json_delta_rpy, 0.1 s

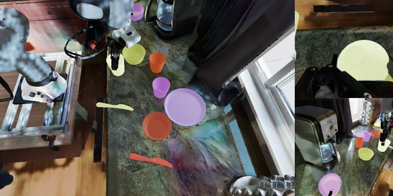R 353 -3 115, -22 0 -98, 2 100 0, 77. Camera 463 -475 676, 3 45 -89, 100 -7 0

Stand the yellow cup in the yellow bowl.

{"arm": {"position": {"x": 6.7, "y": 9.3, "z": 6.4}, "rotation": {"roll": 0.1, "pitch": 0.1, "yaw": 1.2}, "grip": 0.66}}
